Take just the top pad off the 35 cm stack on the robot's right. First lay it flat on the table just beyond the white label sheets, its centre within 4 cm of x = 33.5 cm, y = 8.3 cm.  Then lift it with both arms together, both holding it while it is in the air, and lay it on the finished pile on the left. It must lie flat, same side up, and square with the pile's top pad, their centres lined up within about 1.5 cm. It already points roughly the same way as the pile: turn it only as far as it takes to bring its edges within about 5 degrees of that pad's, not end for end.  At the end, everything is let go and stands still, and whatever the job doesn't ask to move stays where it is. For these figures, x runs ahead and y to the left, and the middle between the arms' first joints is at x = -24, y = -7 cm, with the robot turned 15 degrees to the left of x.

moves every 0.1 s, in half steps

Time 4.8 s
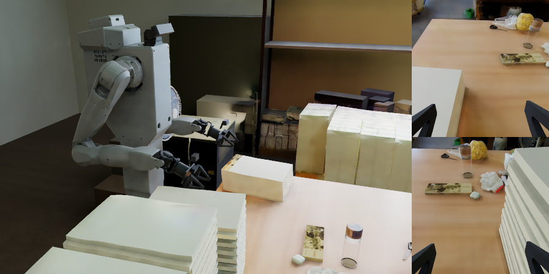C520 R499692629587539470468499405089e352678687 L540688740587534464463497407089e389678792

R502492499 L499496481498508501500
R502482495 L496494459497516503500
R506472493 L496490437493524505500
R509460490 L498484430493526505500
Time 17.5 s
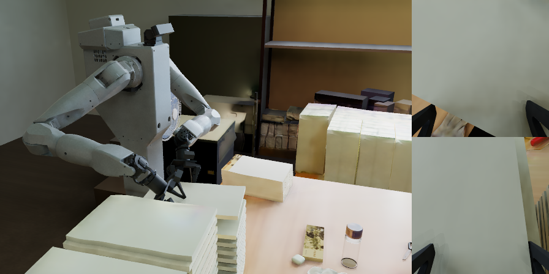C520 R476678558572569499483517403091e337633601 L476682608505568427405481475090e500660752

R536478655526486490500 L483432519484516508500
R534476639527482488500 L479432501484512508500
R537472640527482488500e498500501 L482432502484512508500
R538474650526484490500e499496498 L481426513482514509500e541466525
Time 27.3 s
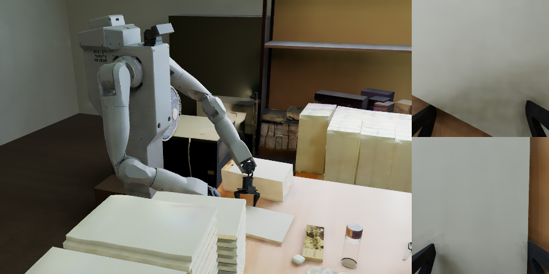C520 R542769663567574495475516404090e409683647 L554771712491586450402485492090e504655803

R492484496503468514500 L526472497493492498500
R496480495500468513500 L529472502493492498500
R496480495500468513500 L529474504494494496500
R496480495503468514500 L529476504494494496500
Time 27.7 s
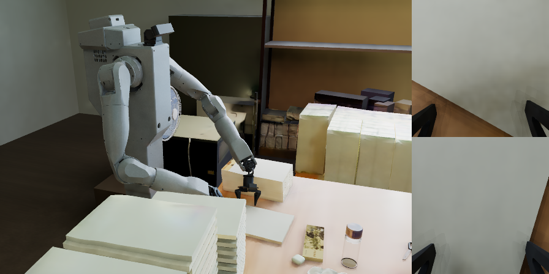C520 R539767664559580512497518402090e410680637 L556769713492585448402485490090e504654805

R495480493503470514500 L529474502492492496500
R503484490498482507500 L525478497495494498500
R509488488496494501500 L518484498
R506496498 L517486494
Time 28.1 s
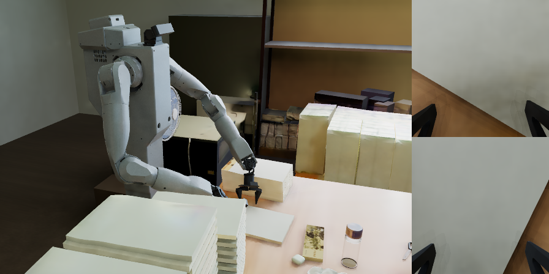C520 R539765661554583518506517402090e412677631 L557767714494584446402485488090e504653807

R500500506e497504510 L518486491
R500500506e497504510 L518486491
R499502509 L518486491
R500502504 L512490493
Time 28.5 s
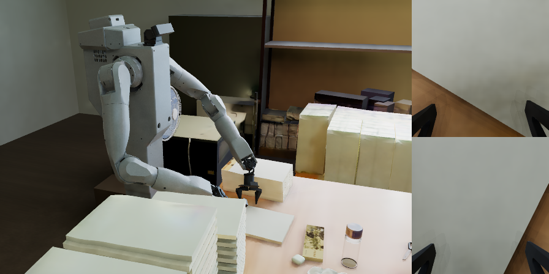C520 R539765662553583517507516402090e412677632 L557767714494584446402485488090e504653807

L509492497
L506496498
hold
hold
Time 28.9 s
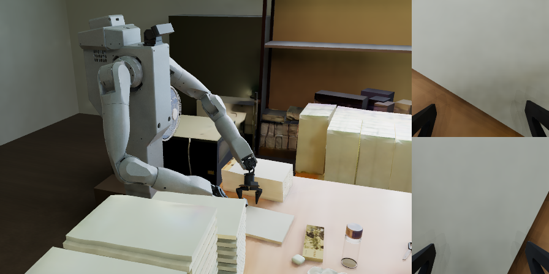C520 R539765662553583518507517402090e412678632 L558767714494584446402485488090e504653807

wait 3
R494508489 L498508494
R489516481 L494514489
R489514481 L495512491
R493516488 L495514491
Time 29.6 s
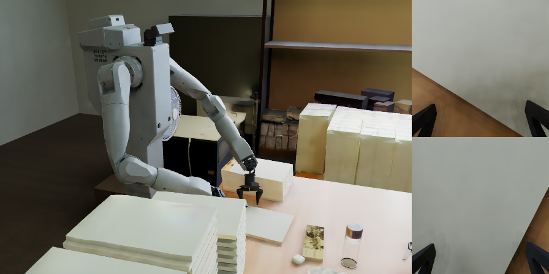C520 R538766662552583519507518402090e412678632 L559768713495584445402486487090e504654805

R497520491 L496518495
R500518494 L497518499
R499514496 L494516500
R498508501 L490514502
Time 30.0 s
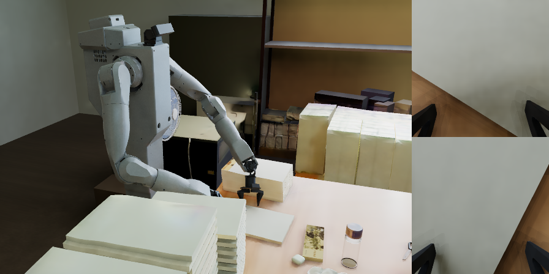C520 R536770659552584518506517402090e412678632 L560770712496583445402486487090e504655803

R496508501 L489514504
R493512498498500501500 L488514507503500501500
R490514495 L488514509
R490512497497500503500 L490514508
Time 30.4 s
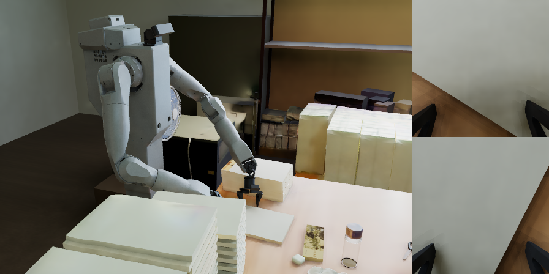C520 R536771659552583518506517402090e412678632 L559771713496584445402486486090e504655803

R492512496 L491510505
R495510498 L493508505
R493508498 L493508505
R495508498 L493508505
R493510498 L493508505
R493508498 L493508505
R495508498 L493508505
R495508498 L495506504
R494508496 L494506502
R493508498 L495506504
R505496502499500498500 L498494494
R515484505500500496500 L501484485498502501500
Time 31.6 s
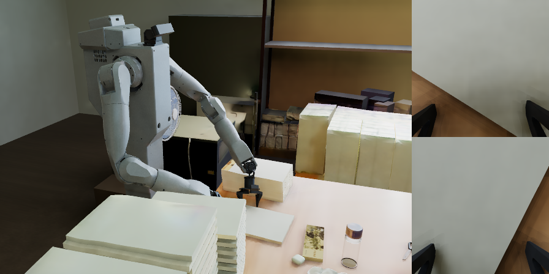C520 R536771659552583518506517402090e412678632 L559771713496584445402486486090e503656803

R515486512 L498486482
R513494519 L495490476
R513496523 L497490474
R514496520 L499490473
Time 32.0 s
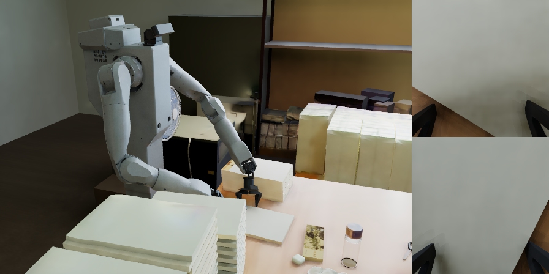C520 R538770663553583518506517402090e413678634 L557771710495584445402486487090e503656802

R511498517504498499500 L495490474496502500500
R508498521508496497500 L493490475492504503500
R506498523508496497500 L490492474491504503500
R507500525505498496500 L489492470492504503500
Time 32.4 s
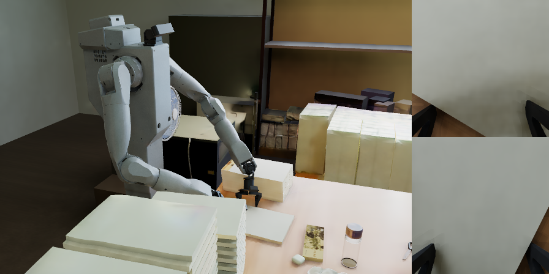C520 R538771663553583519507518402090e414678634 L557771710494583444402485488090e503656801

R508498529505498496500 L486490467492504501500
R509494535507496495500 L485490465492504501500
R511488547509496495500 L476484453491506503500
R515482558512494493500 L470478441487506505500
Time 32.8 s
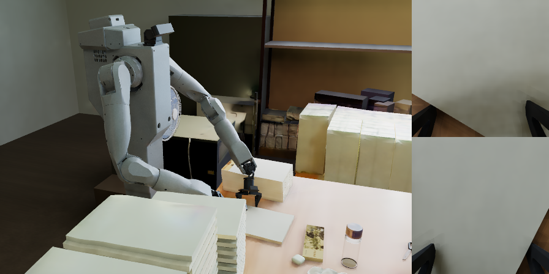C520 R538771663553582520507519402090e414678634 L557772710494583444402485488090e503656801

R517476570515494494500 L462474431485508506500
R520468582519492493500 L453468419481510507500
R520464590520490491500 L449464412481512507500
R521458599522490490500 L443460404479514508500
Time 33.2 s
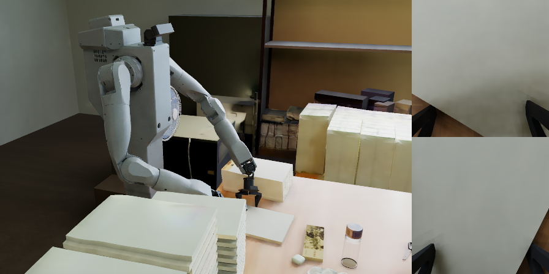C520 R538771663553583520507519402090e414678634 L557772710495583444402485488090e503657802

R530446598521490488500 L451450401477514506500e494510483
R537434595520490486500 L458440398474514505500e496508484
R534426594520490486500 L455432400475514507500
R534420594522490485500e500506517 L454424404475512507500
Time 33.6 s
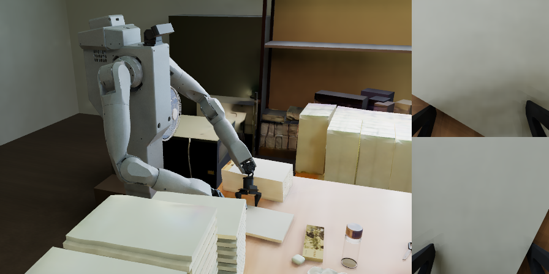C520 R538769662553583518506518402090e413678634 L556770709495583444402486488090e502657803

R533414595523490487500e497506516 L455416406476512509500
R528412599523488487500 L454412408476512509500
R525422602523488487500 L454422410477514508500
R526432599524490489500 L459426406477514506500
